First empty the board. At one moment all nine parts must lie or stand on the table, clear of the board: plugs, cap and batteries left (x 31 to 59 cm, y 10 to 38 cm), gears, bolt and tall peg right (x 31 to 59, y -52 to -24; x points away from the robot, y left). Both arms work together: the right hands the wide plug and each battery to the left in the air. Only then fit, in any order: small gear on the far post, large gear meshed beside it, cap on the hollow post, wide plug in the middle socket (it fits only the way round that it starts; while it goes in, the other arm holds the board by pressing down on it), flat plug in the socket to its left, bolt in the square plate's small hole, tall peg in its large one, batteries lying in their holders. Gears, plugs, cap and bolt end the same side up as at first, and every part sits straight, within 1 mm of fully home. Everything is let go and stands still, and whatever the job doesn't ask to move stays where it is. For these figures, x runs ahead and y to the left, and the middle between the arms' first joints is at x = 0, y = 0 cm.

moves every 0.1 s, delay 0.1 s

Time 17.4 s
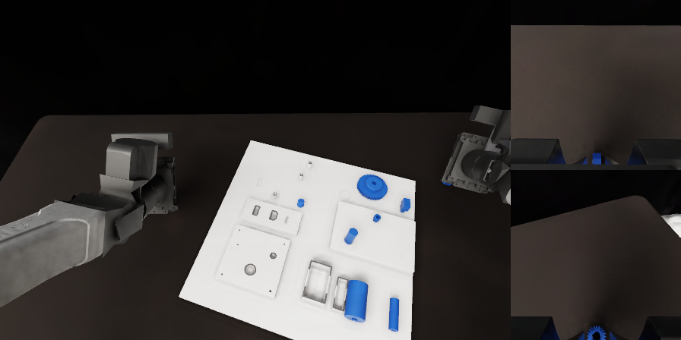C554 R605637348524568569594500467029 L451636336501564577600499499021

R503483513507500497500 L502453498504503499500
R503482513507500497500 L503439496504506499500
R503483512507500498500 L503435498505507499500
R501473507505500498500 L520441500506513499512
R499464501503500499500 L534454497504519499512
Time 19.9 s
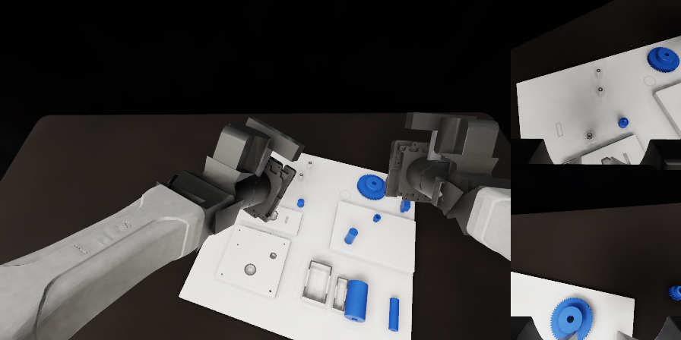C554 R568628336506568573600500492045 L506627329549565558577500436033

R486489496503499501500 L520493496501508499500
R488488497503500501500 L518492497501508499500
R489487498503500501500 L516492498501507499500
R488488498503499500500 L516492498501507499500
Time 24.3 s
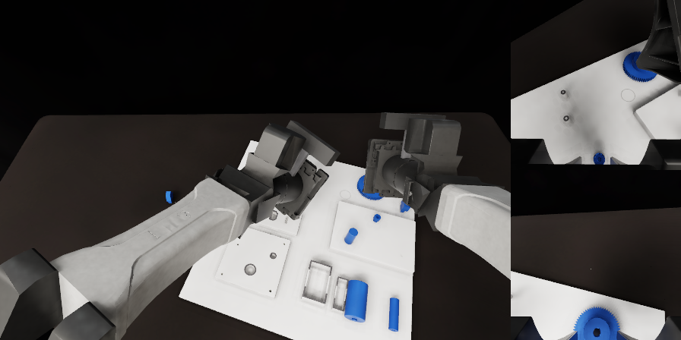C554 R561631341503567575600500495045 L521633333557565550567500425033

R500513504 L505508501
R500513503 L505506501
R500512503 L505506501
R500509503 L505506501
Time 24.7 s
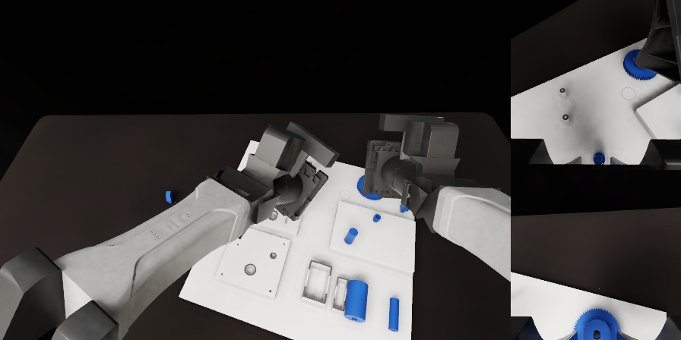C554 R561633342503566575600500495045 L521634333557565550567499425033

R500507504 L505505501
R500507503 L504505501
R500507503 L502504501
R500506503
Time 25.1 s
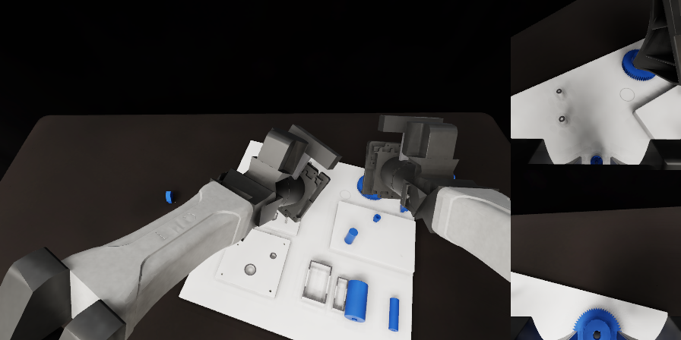C554 R561633342503566575600500495045 L522636333557565550566499425033

R500504502 L499498502
L499497501
R500498501 L499498501
R500498501 L499498500
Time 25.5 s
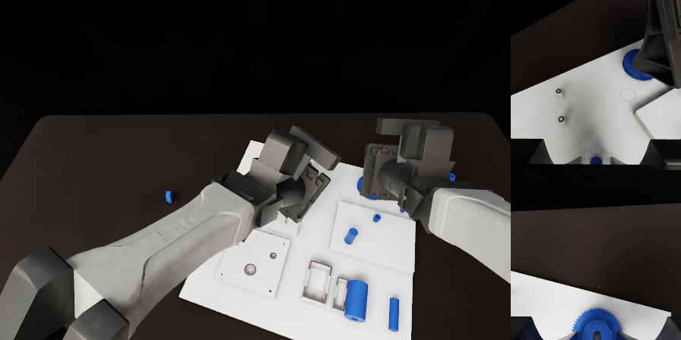C554 R561635342503566575600500495045 L523636333557565551567499426033

hold
hold
hold
R500499500500499500460 L499499500500499500468
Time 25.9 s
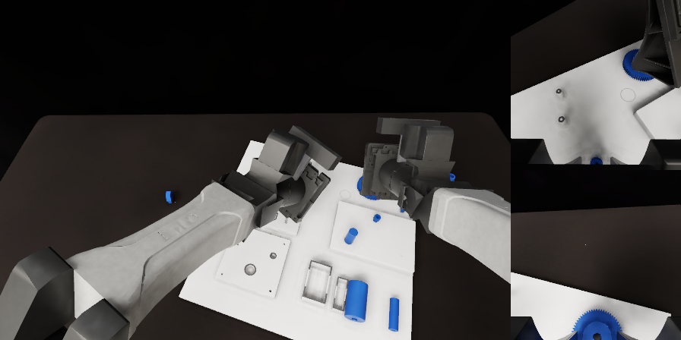C554 R561635342503566575600500495045 L523636333557565551567500426033

R500499500500499500460 L499499500500499500468
R500499500500499500470 L499499500500499500481
R500499500500499500471 L500499500500500500490
R500499500500499500471 L500499500500500500490
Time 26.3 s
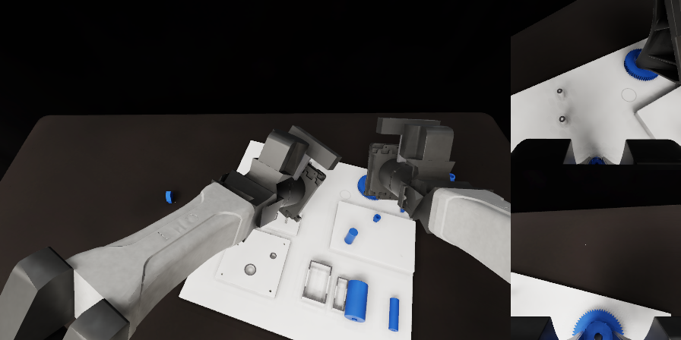C554 R561635342503566575600500495030 L522636333557565551567500426011

R500500500500499500471 L500499500500500500490
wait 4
R500483503502500500490 L501481502501500499490
R500466506503500500490 L503463504503500498490
R501447506503502500490 L498445504503496498490
R501430505504503500490 L492430503503492497490
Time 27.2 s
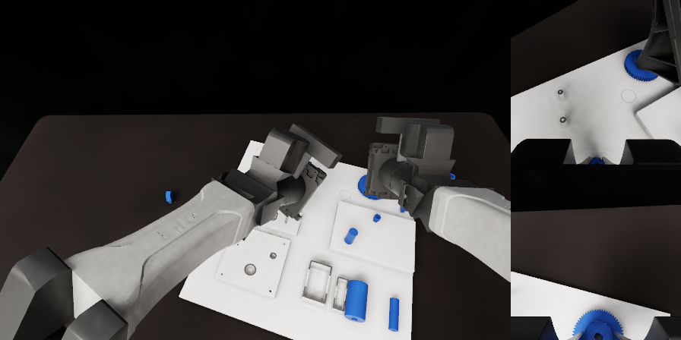C554 R561634343503567574600500496030 L523634334556565551568500426011

R510432499504506500490 L476440499502489498490
R519445492503509500490 L463455497502487498490
R527463485501511501490 L453474495501486499490
R525482484498510501490 L459492498499489500490
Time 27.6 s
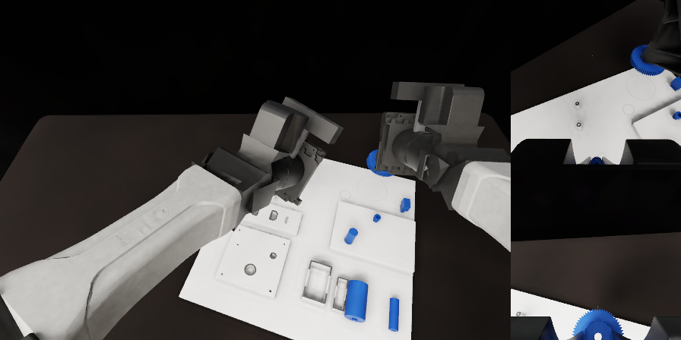C554 R562617345505562578600500494030 L518619333553562558574500432011

R533493481497511501490 L466499502499490500490
R537498480498511500490 L474498503501493499490
R542500477499511500490 L475494499501493499490
R533498481500509500490 L483485500503496498490
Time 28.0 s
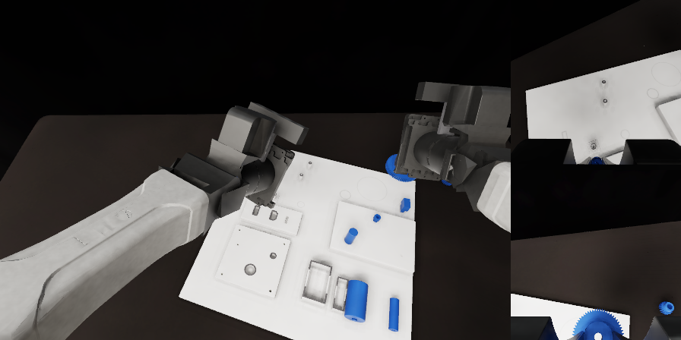C554 R570617342510565576599500487030 L506622332546565560580499440011

R534496483501509500490 L485480502504496497490
R534494486503508499490 L481481504505495497490
R538494484503509499490 L475485503504494498490
R530492488504507499490 L480488503503495498490
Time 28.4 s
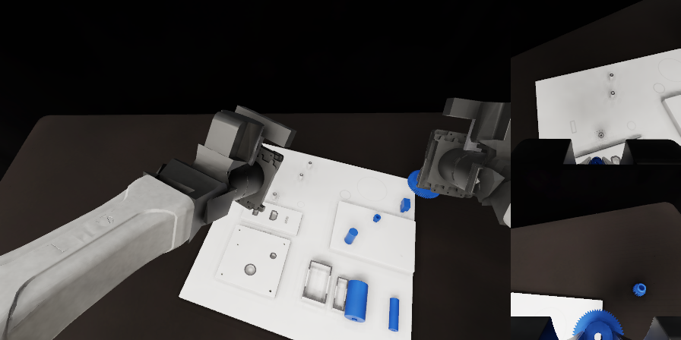C554 R582622335517568571597500477030 L501622331543565562582499443011

R529492489504506499490 L473489502503493499490
R526492491504506499490 L466490500503491499490
R528493490504506499490 L457491497502490499490
R524492491504505499490 L463489500503491498490
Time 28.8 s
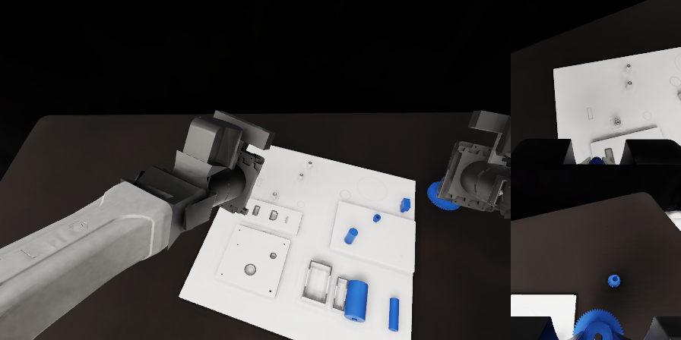C554 R591624330522569569595500470030 L492624329538567564586499449011

R520496493504504499490 L462488502504490498490
R514499495504502499490 L462490501504490498490
R511502498504501499490 L458492498503490499490
R510501499504501499490 L467491499503492499490
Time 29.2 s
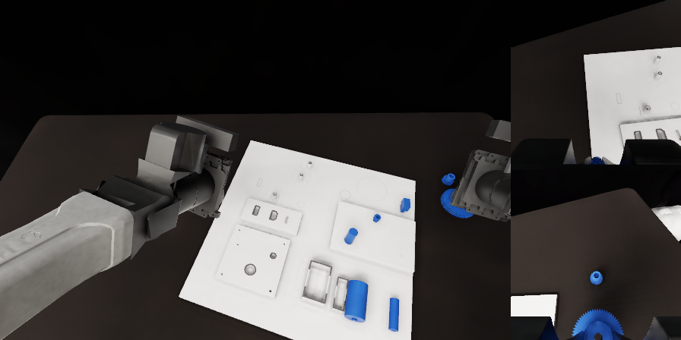C554 R597627328524569569594500466030 L479624328531567567591499458011

R508505500503501499490 L464490501503491499490
R506510501503501499490 L462490501504491499490
R503516501 L457492499503490499490
R503516500 L465491500503491499490
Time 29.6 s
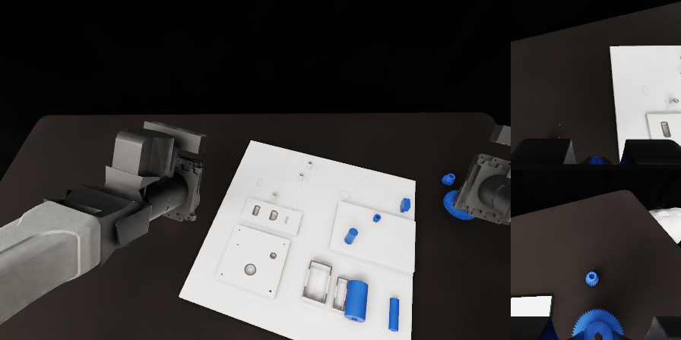C554 R599628328525566570594500466030 L467625327525567570594499467011

R503515500 L464491501504491499490
R503511500 L463492500504491499490
R503509501 L458493498503490499490
R503508500 L466492500503492499490
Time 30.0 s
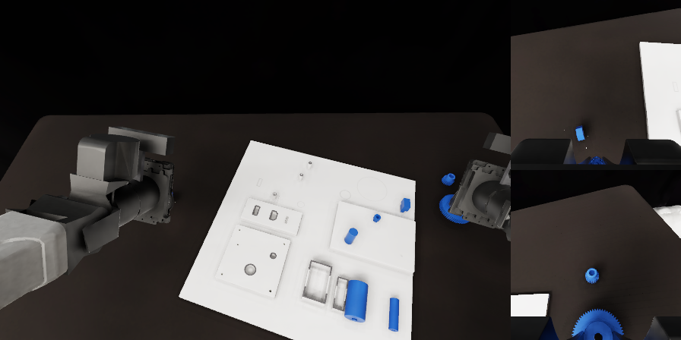C554 R599632328525566570594500466030 L454626326517567572597500477011

R502511499 L465495500504491499490
R502512498 L467498499504491499490
R502512498 L473499498503493499490
R502512498 L480505501503495499490
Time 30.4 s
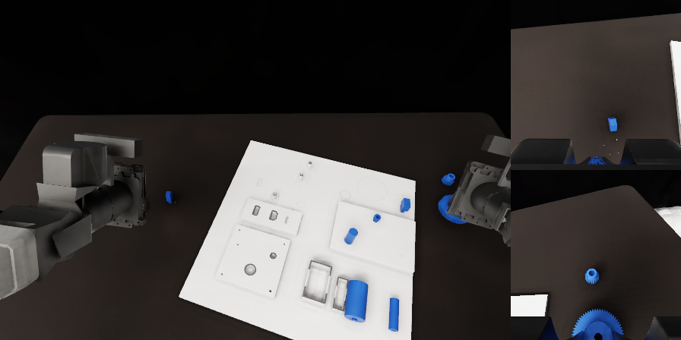C554 R599633328526566571594500466030 L443628325510567573599499486011

R502512498 L487508503504498500490
R502511499 L493511503504499500490
R502509498 L496513503
R503507498 L497514504
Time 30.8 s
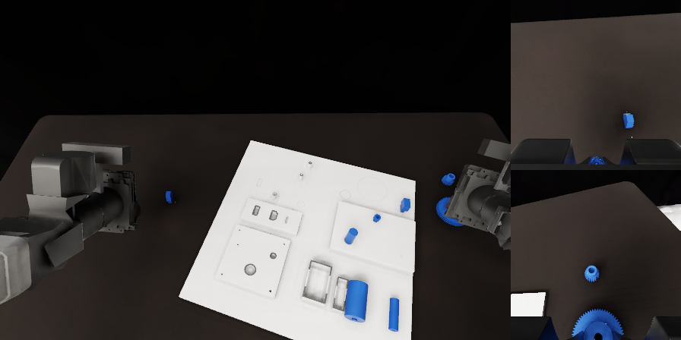C554 R599635328526566571594500466030 L439630324508566575599499490011

R502505498 L497514504
R502505498 L497516502
R502505498 L497516500
R502505498 L497513500
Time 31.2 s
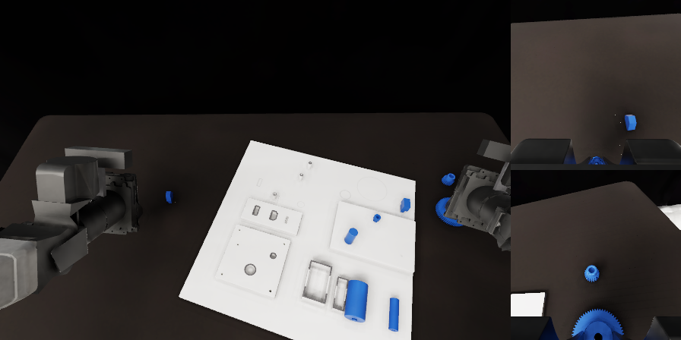C554 R599636328526566571594500466030 L439633325508564576599499490011

R502504498 L497514500
R501502499 L497514500
L497514500
L497512499
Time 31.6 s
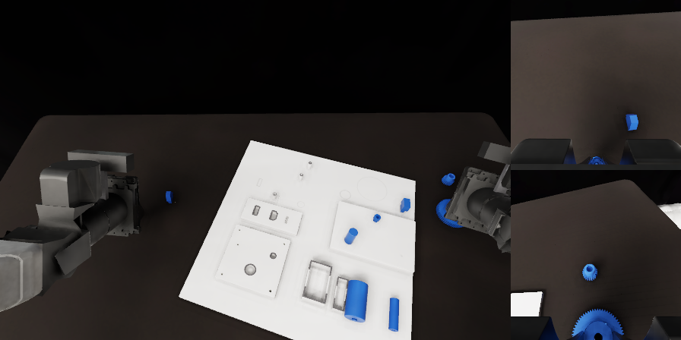C554 R599637328526566571594501465030 L439635325508564577599499490011

L497509499
L497507500
L497507499
L497508499
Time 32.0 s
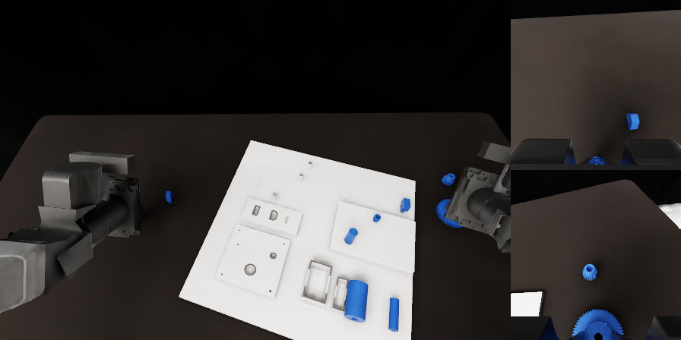C554 R599637328526566571594501465030 L439636325508564577599499490011

L498507498
L499506498
L500503499
hold
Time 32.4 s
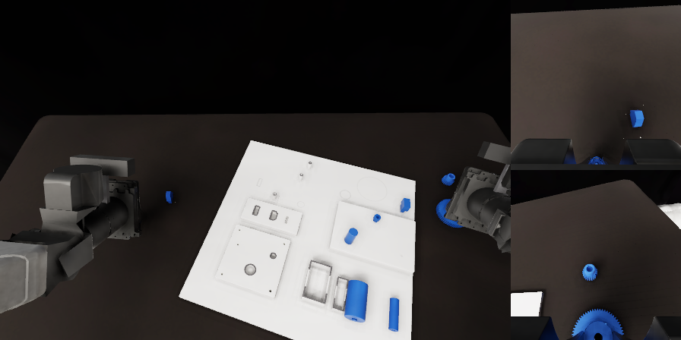C554 R599637328526566571594501465030 L438638325508564576600499491011

hold
R500500501500500500514 L500499501501500500515
R501498502501500500514 L500498501501500500515
R501498502501500500514 L500498501501500500514
R501497502
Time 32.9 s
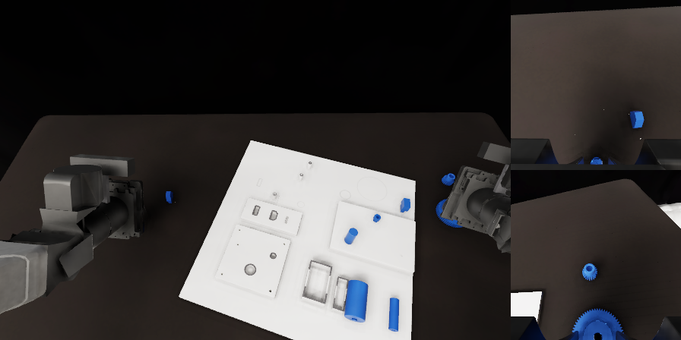C554 R599637328526566571594501465043 L438637325508564576600499490027

R501481502502500499500 L500483500502500499500
R501466503504500498500 L501467499503500499500
R499448500503498498500 L500452496499497499500
R498430498503497498500 L500438494495495498500
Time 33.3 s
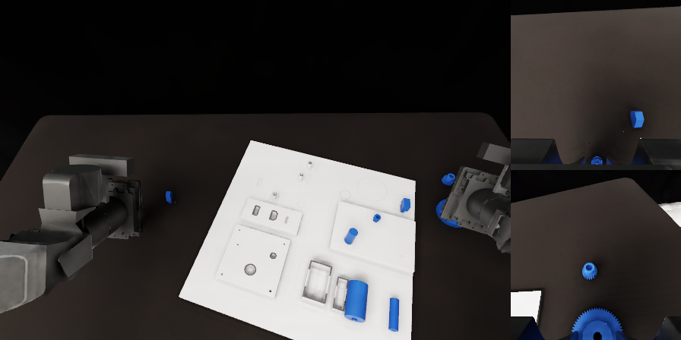C554 R599637327526567570594501465043 L438636324508565576600499491024

R493418498504491498500 L506436491491492497516
R486416495503486498500 L510444483486489496516
R472443487500483499500 L514468469480488496508
R460471479497483500500 L519487459476488496500
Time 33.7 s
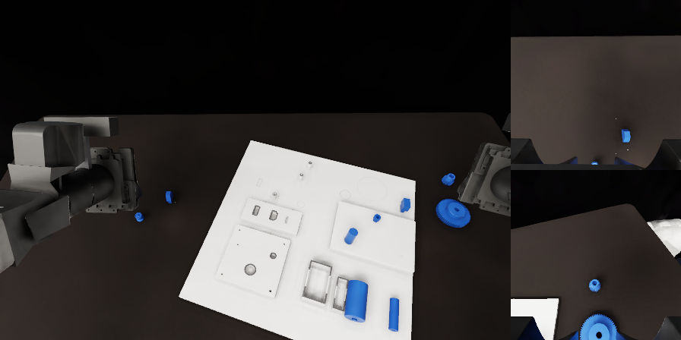C554 R598618327522564574596500472043 L439618327505567574600496497041

R452493475494483500500 L519496455475489496500
R446504474493483501500 L519497455476488497500
R446503476495483501500 L519495459478488498500
R450496478498484500500 L520496460479488498500
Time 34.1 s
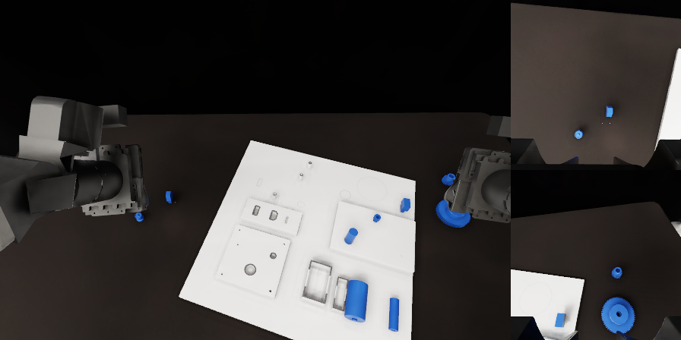C554 R586617321510568573599500486043 L446615318502579561600492506040

R466488485500489499500 L513498468483490499500
R467487487501489499500 L512497468483490499500
R464489487501489499500 L513495468483489499500
R457493481500487499500 L518492467482489499500
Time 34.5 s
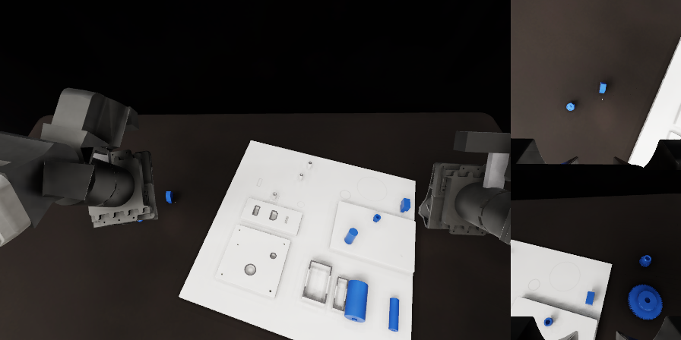C554 R575619316502571571600500497043 L451614311500588548599492515040

R466492486501489499500 L515492473486492499500
R466491486501489500493 L515492472486491499500
R465491486501489500493 L516491470485490499500
R460492483501488499500 L519489469484489498500
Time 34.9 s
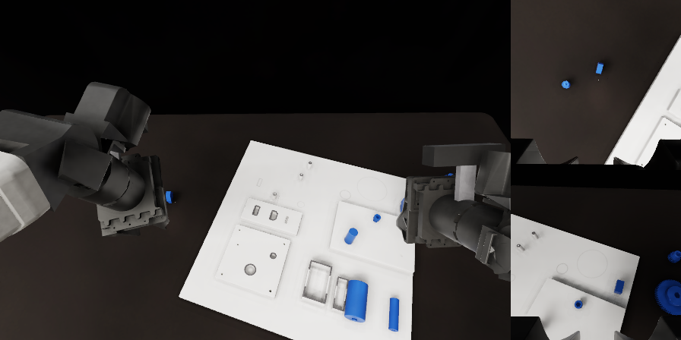C554 R565621312494572569600501507039 L455613305499593538597493522040

R467491488502489499500 L516490474488492499500
R472492489502491500500 L516491473487492498500
R477493490502492500500 L515491473487492498500
R478494490502493499500 L517490475487492498500
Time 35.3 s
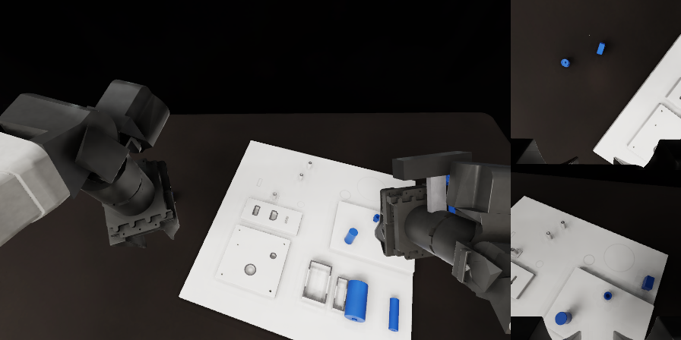C554 R554622308487573567598501518036 L460611299496597526595495531040

R477492492503492499500 L517490476488493498500
R481490495503493499500 L515491478490494498500
R486489497504495500500 L512491480491494498500
R489489498504496500500 L511491483492495498500
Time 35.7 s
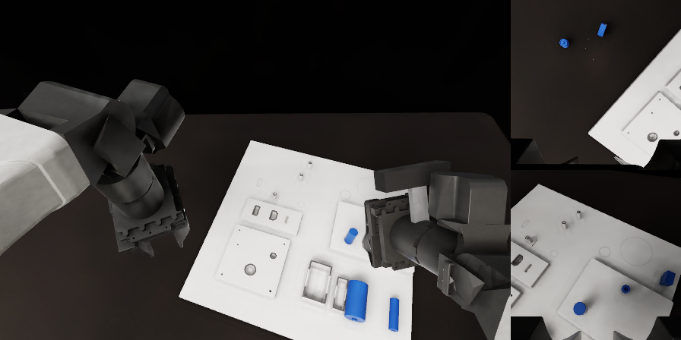C554 R549625305483575564597502523036 L464610295496598517593497537040

R489490497504496500500 L511491485493496498500
R488489498505495500500 L512491486493496498500
R488488499505495500500 L512492485493496498500
R489487501506495500500 L511492486494497498500
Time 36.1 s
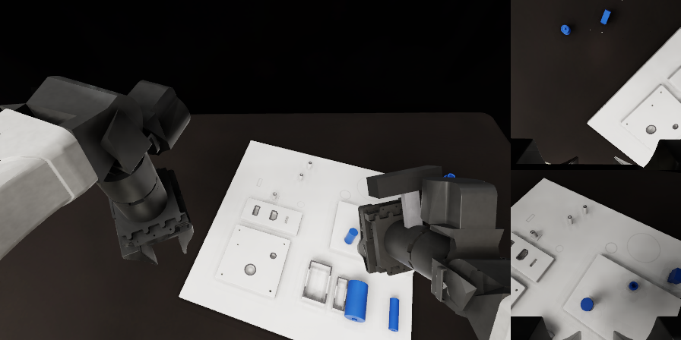C554 R547626303482576563597502525036 L466609292497599511592499540040

R491485502506496500500 L508493488496497499500
R493485503506497500500 L506493491497498499500
R494484503506497500500 L505493493
R495484503506498500500 L505493494
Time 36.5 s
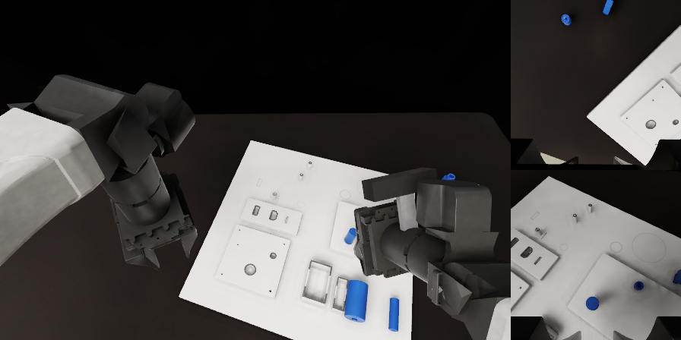C554 R546627302481576563596502527036 L467609290497600508591500542040

R495484503505498500500 L505493495
R495484502505498500500 L505494496
R495486502504498500500 L503496497
R497491502503498500500 L501499498
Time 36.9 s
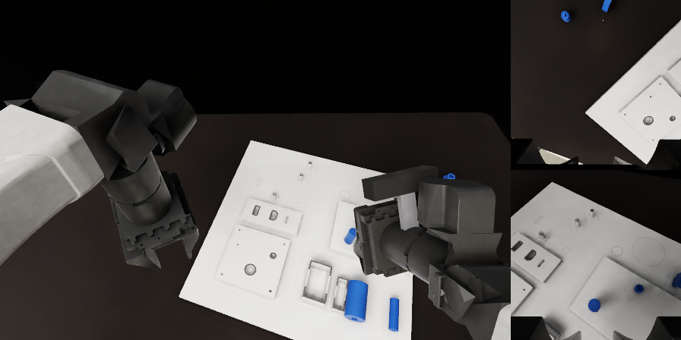C554 R545624303480574565596501528036 L468608290497600508591499542040

R499497501
hold
hold
hold
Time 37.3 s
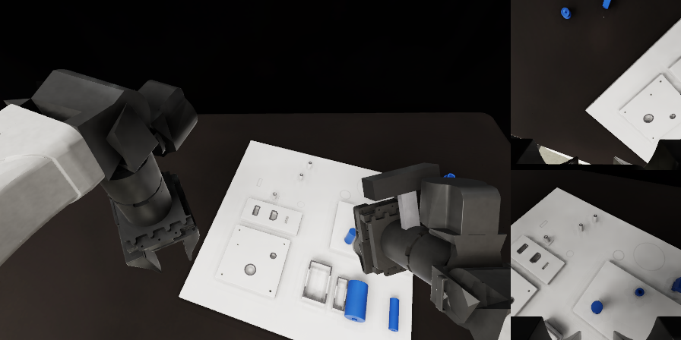C554 R544623303479573566596501529036 L468607289498600507590499543040

R498504509
R496508516
R496509517
R496511518
R497510517
